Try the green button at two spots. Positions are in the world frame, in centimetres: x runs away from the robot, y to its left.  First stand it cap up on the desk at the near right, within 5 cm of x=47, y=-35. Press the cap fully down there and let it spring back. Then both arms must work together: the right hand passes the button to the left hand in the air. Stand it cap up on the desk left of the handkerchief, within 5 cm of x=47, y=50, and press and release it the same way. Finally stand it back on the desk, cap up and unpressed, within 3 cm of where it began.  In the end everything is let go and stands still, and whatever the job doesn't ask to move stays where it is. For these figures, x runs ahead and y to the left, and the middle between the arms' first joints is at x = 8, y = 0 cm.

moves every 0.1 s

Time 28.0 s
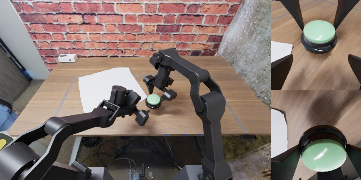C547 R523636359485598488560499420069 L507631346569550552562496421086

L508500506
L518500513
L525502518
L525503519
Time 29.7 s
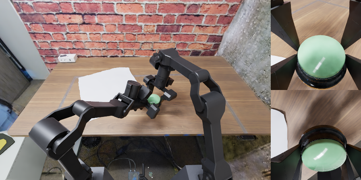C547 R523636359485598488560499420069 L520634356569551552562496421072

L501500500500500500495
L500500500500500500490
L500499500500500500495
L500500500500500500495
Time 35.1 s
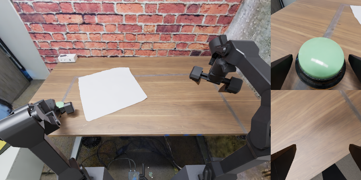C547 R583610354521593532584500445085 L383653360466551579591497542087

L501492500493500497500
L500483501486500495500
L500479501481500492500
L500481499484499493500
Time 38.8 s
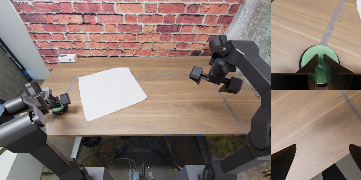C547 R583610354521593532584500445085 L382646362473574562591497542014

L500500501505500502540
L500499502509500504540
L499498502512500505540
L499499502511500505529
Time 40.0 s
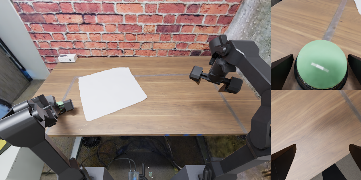C547 R583610354521593532584500445085 L382654363468559574591497542086

hold
hold
hold
L500499500500500500495
L500499500500500500495
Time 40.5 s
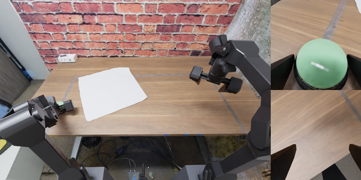C547 R583610354521593532584500445085 L382655362468559574591497542080

L500500501500500500490
L499499500500500500490
L500500500500500500490
L500500500500500500490
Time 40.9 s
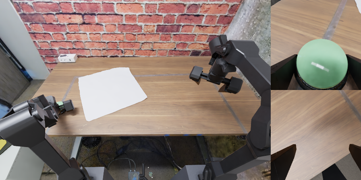C547 R583610354521593532584500445085 L382655363468559574591497542072

L500500500500500499490
L499500500500500500490
L500500500500500500495
L501500500500500500495
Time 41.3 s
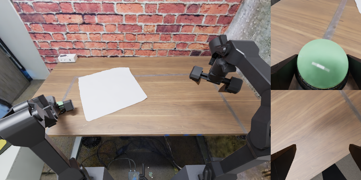C547 R583610354521593532584500445085 L382655363468559574591497542070

L501500500500500500495
L500501500500500500505
L500500500
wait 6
L500493499
L499486500
L510473505
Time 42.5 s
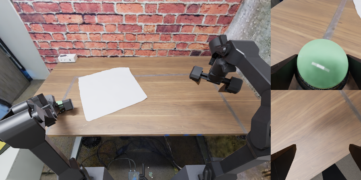C547 R583610354521593532584500445085 L383651363468560574591497542071

L520463510500502500500
L540472518500506500500
L553485523500508500500
L562495526500510501500
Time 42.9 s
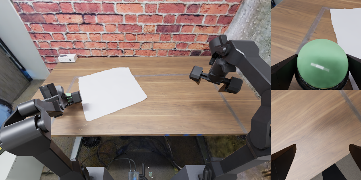C547 R583610354521593532584500445085 L399642370475560576594497534071

L561497526500509501500
L561499526500509500500
L560497527501509500500
L560498527501509500500
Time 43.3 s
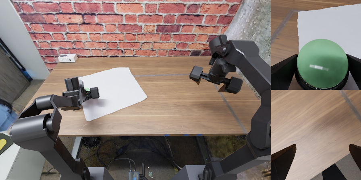C547 R583610354521593532584500445085 L424642381485560579598498521071

L560498527500509500500
L561497527500509500500
L561498526500510500500
L561498526501509500500
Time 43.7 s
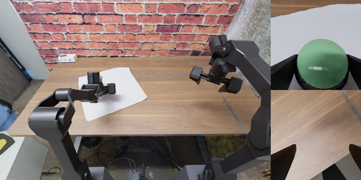C547 R583610354521593532584500445085 L448642391495560580600498507071

L561498526501509500500
L561497527501509500500
L560498527500509500500
L562499526500510500500
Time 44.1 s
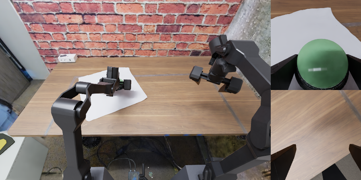C547 R583610354521593532584500445085 L472642402506560580600498494071

L561498526500509500500
L561499526500509500500
L561498527500509500500
L561500526500510500500
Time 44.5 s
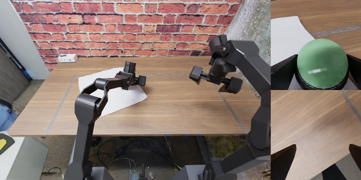C547 R583610354521593532584500445085 L496643413516560578598498482071

L562500526500510500500
L554509523501507500500
L546520520501504500500
L526526511
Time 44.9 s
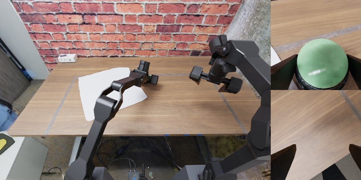C547 R583610354521593532584500445085 L517649421523560576596498472071

L510522505
L501516502
L500511501
L500506499
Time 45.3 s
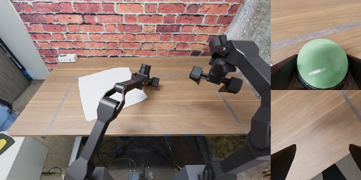C547 R583610354521593532584500445085 L518654422523559577596498472071

L500504499
L500504499
L500503499
L499504500
L499504500
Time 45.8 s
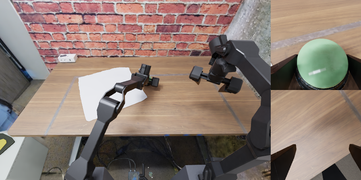C547 R583610354521593532584500445085 L518654422523559577596498473071

L500503499
hold
L499504499
L499502500
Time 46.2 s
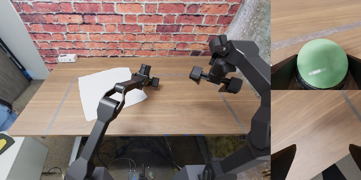C547 R583610354521593532584500445085 L518654422523559577596498473071

hold
hold
hold
L500499500500500501515
L500497500500500501515
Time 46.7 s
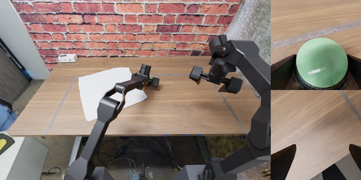C547 R583610354521593532584500445085 L517654422523559577596498473082

L500490499500500500509
L501487497
L497475489
L493464484
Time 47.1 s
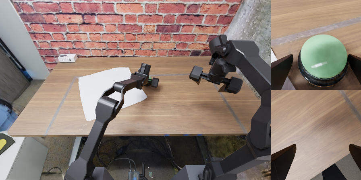C547 R583610354521593532584500445085 L516651419522562575596499473086

L488455475
L486452466
L484459467
L486464471
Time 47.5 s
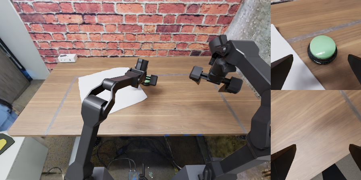C547 R583610354521593532584500445085 L510636406522562576596499472086

L490474481
L494482488
L498487496
L500491500
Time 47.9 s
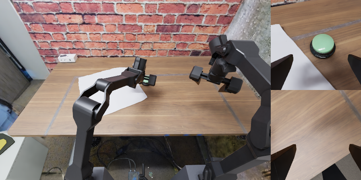C547 R583610354521593532584500445085 L508632402522562576596499472086

L501492501
L501492501
L501492501
L500492502
L501493501
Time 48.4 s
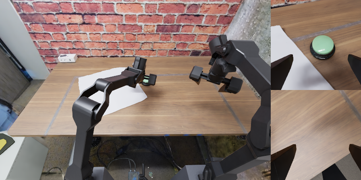C547 R583610354521593532584500445085 L508630402523561576596499472086

L501496501
hold
hold
hold
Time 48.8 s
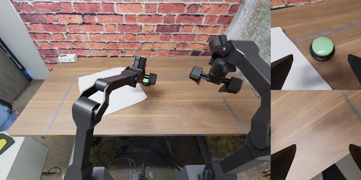C547 R583610354521593532584500445085 L508629402523560577596499472086

hold
hold
hold
hold
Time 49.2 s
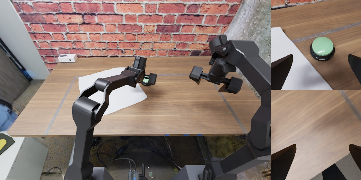C547 R583610354521593532584500445085 L508629402523560577596499472086

hold
hold
hold
hold
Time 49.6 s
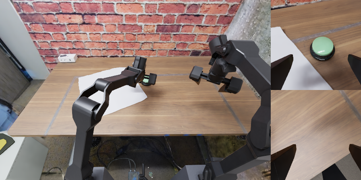C547 R583610354521593532584500445085 L508629402523560577596499473086

hold
hold
hold
hold
